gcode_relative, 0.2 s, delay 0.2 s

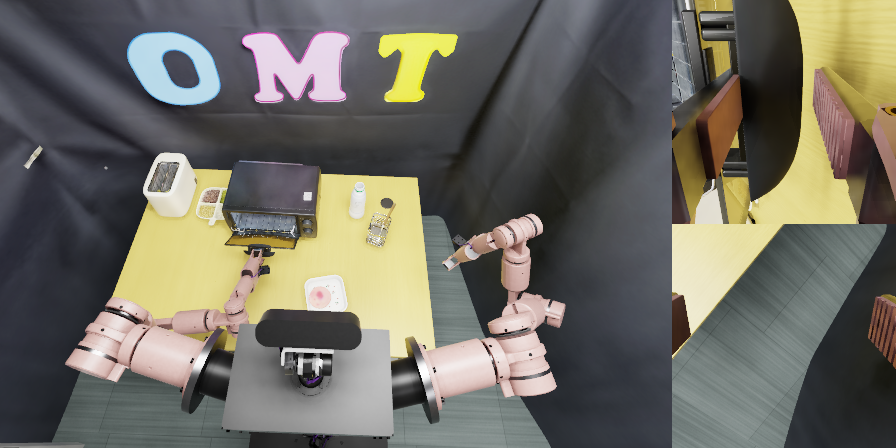R 393 -435 212, 31 3 -95, 63 -76 18, 81. L 421 240 99, 78 -2 -62, -62 2 -78, 34. Camera -145 -34 1276, 52 0 -85, 3 -100 2

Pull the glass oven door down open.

T2 G91 G1 X-2.1 Y-0.6 Z-23.2 A-0.2 B-3.7 C0.0 S21.4
